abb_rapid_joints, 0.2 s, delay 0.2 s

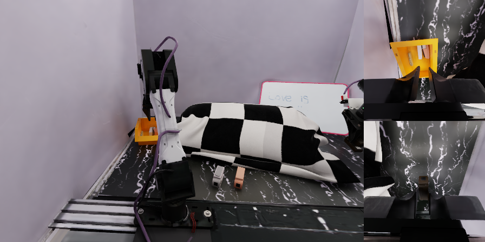R joints -11 84 60 -43 -3 -9, 301 -367 101, 39 -5 -92, -4 -100 3, 24. L joints 19 127 118 -60 5 14, 457 462 106, 36 4 -93, 10 -99 0, 23. Camera -330 279 406, 93 5 -37, 5 -100 1
T_ROB_R: MoveAbsJ [-11.3,84.1,59.6,-42.8,-2.7,-8.8], vmax, fine, tool0;
T_ROB_R: g_MoveTo 24.4;
T_ROB_L: MoveAbsJ [19.3,127.0,117.9,-60.3,5.1,13.7], vmax, fine, tool0;
T_ROB_L: g_MoveTo 23.4;

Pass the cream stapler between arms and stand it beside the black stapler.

T_ROB_R: MoveAbsJ [-11.6,84.0,59.5,-44.2,-3.0,-9.1], vmax, fine, tool0;
T_ROB_R: g_MoveTo 0.0;
T_ROB_L: MoveAbsJ [20.3,129.5,120.8,-61.2,3.3,13.1], vmax, fine, tool0;
T_ROB_L: g_MoveTo 24.3;
